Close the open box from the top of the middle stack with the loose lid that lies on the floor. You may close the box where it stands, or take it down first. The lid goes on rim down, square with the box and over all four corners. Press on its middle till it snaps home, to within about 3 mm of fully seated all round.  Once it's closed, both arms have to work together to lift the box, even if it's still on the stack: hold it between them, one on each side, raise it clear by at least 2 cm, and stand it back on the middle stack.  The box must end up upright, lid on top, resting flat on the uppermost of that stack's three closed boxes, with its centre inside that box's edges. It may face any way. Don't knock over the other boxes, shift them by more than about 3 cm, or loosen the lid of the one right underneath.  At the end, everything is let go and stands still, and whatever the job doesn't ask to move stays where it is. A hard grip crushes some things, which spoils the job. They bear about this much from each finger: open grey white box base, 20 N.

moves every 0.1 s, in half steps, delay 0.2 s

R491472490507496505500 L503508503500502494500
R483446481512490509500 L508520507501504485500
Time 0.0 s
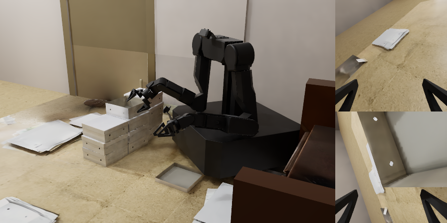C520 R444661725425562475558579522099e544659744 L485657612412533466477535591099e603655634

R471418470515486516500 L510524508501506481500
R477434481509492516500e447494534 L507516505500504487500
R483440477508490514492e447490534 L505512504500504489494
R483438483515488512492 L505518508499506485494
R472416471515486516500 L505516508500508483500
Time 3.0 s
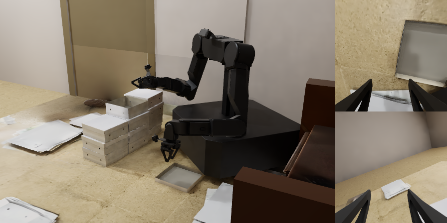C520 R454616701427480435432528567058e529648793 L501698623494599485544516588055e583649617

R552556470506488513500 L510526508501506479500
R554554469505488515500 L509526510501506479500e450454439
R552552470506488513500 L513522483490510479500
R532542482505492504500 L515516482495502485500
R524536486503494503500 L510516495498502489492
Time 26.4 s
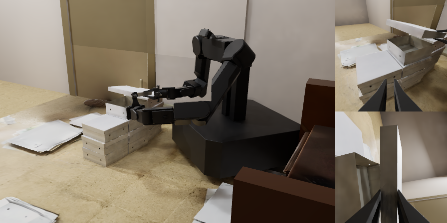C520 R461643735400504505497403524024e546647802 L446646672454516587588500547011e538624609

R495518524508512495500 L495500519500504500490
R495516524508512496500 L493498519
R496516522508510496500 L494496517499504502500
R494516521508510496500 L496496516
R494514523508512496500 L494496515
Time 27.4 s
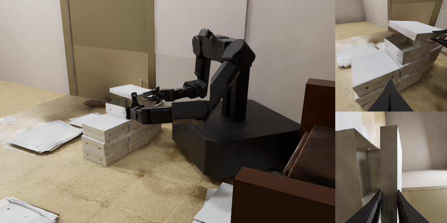C520 R460647742402507521496401514024e547648800 L446648676457518588590500544000e536624611

R497502509 L497492509
R497502509 L497492509
R498502506 L495494509
R499502504 L496496505
hold
hold
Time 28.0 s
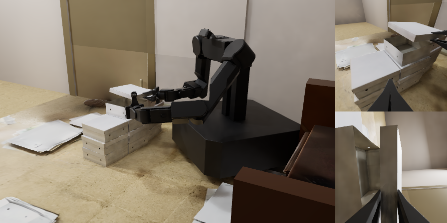C520 R460648743403507522496401514024e548649800 L446647677457518589590500544000e535624612

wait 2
R495514492501500504500
R490526481500500506500
R491542473501498503500
R488536468502496507500
R491534478
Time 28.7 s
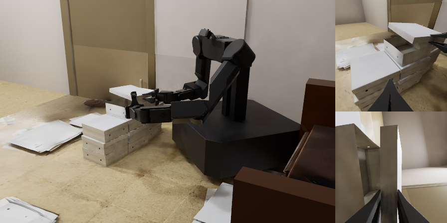C520 R458651743403503524500401513024e548650798 L446647678457518589590500544000e535624612

R497536486
R500530489
R500528487
R498518482
R495506479
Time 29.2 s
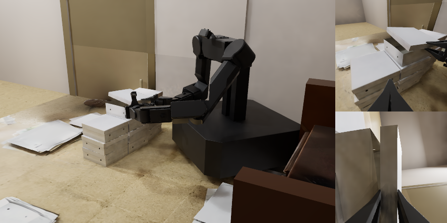C520 R457658741403501523503401513024e548651795 L446647678457518589590500544000e535624612

R491496478
R492494476
R492492476
R492492476
R494498481504498495500
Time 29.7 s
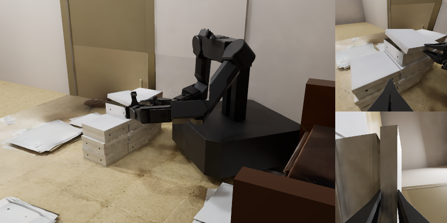C520 R456659739403501523502401513024e547652793 L446647678457518589590500544000e535624612

R496506482510500491500
R498502482510498491500
R497498480507498492500
R498496482
R500498483
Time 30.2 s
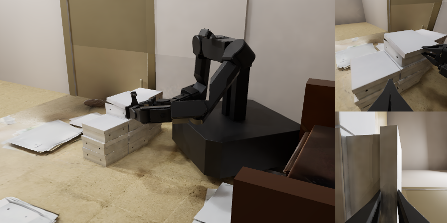C520 R454662738404507525494400504024e545653791 L446647678457518589590500544000e535624612

R501504485
R502506488
R502504488
R502502488
R503500486
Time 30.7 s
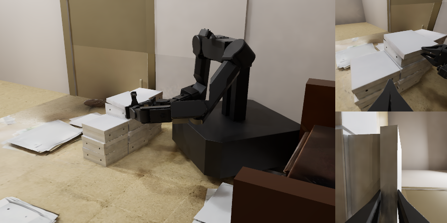C520 R454662737404507526494400504024e544653790 L446647678457518589590500544000e535624612

R503500486
R499498491
R498498495
R498498495
hold
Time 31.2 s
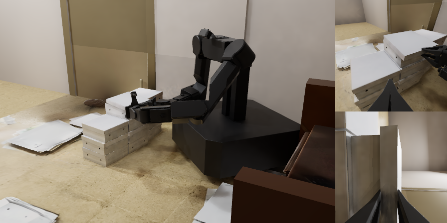C520 R455663736403507525494400504024e544653790 L446647678457518589590500544000e535624612

hold
hold
hold
R500500500500500500517
R500500500501500498517
R500500500500500500511
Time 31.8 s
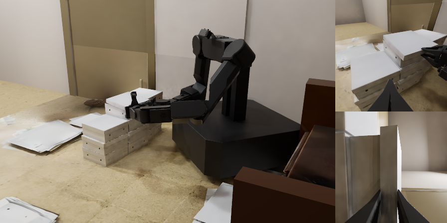C520 R454663736403507524494400504026e544653790 L446647678457518589590500544000e535624612

hold
hold
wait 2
R521502484
R541504470
R547490466491498490500
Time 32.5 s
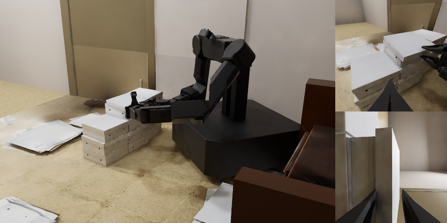C520 R455662735403507525494400504040e544653790 L446647678457518589590500544000e535624612

R542474479485498482500
R527434497476498483500 L505500508491500512500
R513416505470498478500 L511500517484500522500
R497414525469502480505 L525492530481504527500
R483418530468504484505 L529500526479502528500
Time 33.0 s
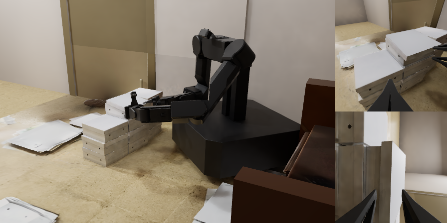C520 R462660729406525521477403512040e547655787 L444647678455519587589507545000e535624612

R467432537472504483511 L529500519481500527500
R460442541472504483508 L528498521481502527500
R454452549475504482512 L527496525481502527500
R450458554475504482509 L525496524481500527500
R446458559478506484513e462494499 L528500527482502525500
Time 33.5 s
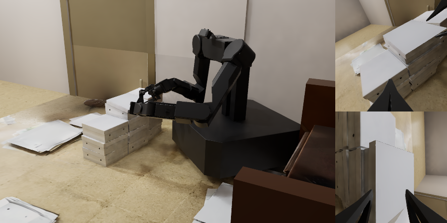C520 R459650733416554509452420536053e542654787 L448648685449523583584536541000e540628612

R448468560480506480509e458492498 L530504528482502525500
R448478555475508476513 L528506529482502525500
R450484556477506475509 L530508534485502524500
R448486560482506474513 L529510538485502522500
R448490560482506474509 L529512543486502520500
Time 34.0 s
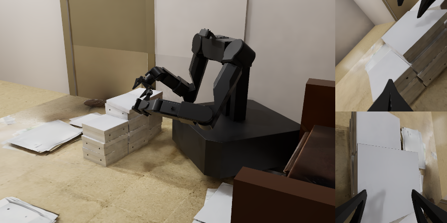C520 R449643740431572491435444552073e532651787 L452649691442525578571561534000e544632612

R451496552478506473511e448444572 L528512553485502522500
R452502555479506471507e452432589 L527514559486502520500
R459508553487500472506 L529514572489504519500
R460510541481502472500 L529510579491504520500
R461514530477502470500e464444546 L527514576491504518500
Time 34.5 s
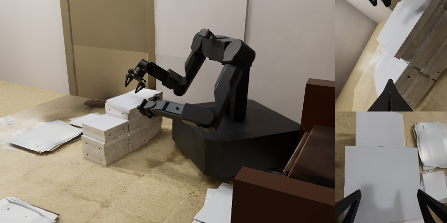C520 R439641750450583474425474561089e519640800 L456654699436525573557579523000e546636616

R460516545481504470500e463432559 L528516574489502517500
R462520552486502469505 L524516573489502517500e504528548
R463522537479502469505 L526514574492504516500
R477520521489504479500e478458526 L518508549499502508500
R480518527492504482500e479448535 L514512537499502502500
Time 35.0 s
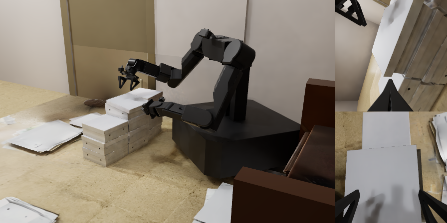C520 R430642755473584454421508561094e511628809 L460659714432522570542590512000e546641624

R486514533492498482500 L508514531497498503500
R474512531490504481500 L511512540
R485512518494504487500e481462517 L512506536
R488510515493502489505e483456524 L507504526
R493510530500500489505 L505506521
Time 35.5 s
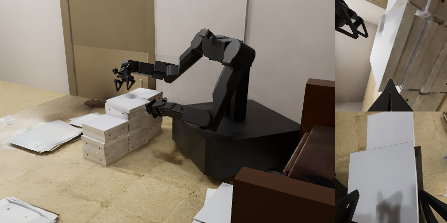C520 R426645757485581443424528559095e504621811 L463661723432521570538592510000e546644630

R484504526497504490500 L507506526
R491506514493502489500e483466511 L509506527
R490506511493502491500e483460513 L508504524
R492510529501500492500 L509506522
R488504526496504492500 L507504522
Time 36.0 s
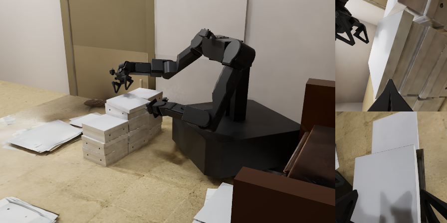C520 R424646758493577437426539555099e500614813 L464662726431521570538592510000e546645633

R493504514499504496500 L505502517
R497504508e495480509 L502500511
Re495482509 L504500508
R501500515 L503498510
R498496516 L504498508
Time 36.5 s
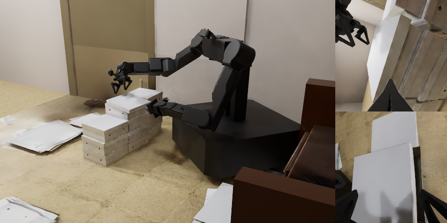C520 R422648759495576435428542555099e498610814 L464663728432521570538592510000e545645635

R500496513 L502498505
R498498510
R500498506
hold
hold
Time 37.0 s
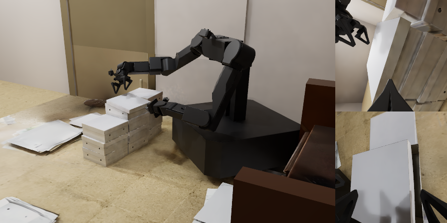C520 R423647761495577436428542556099e498609814 L465663729432521570539592510000e546645636

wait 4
R490522503 L494500504
R481544506500496500500 L490502511
R481562506 L484506513
R488564493498500493500e470494472 L481508510497498501500
R501558492500500494500e481490487 L480510508
R507546498504500495500 L482510508
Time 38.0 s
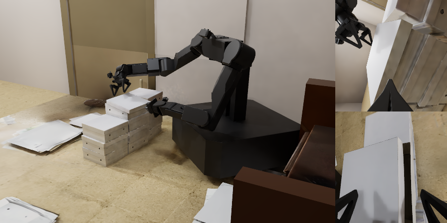C520 R419654763494576435426541554099e495609812 L464663732431521570538592511000e545646638

R514524490 L480508508
R523516485 L478504507
R531514479 L476502506
R529506479 L477498504
R520500482 L480496501
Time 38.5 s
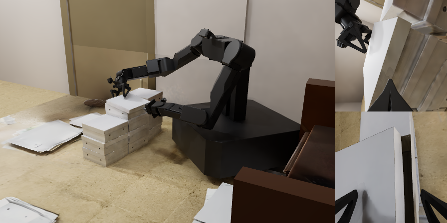C520 R421661761495576435428542555099e494609811 L461666735431521569539592511000e543646642

R513498488 L480496501
R508502490e500490506 L478496503
R507502494e498490506 L480496501
R510506497 L478494501
R504500489 L478496501e474482501
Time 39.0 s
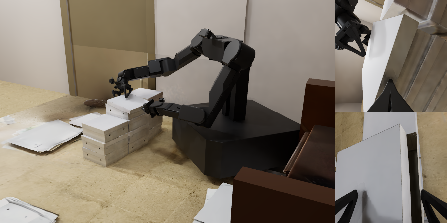C520 R423661760495576435428542555099e496609813 L459666737431521569539592510000e540645644

R505500487 L478494501e472482500
R504500489 L484496498
R503500492 L489498496
R502500494 L491498497
L491496497
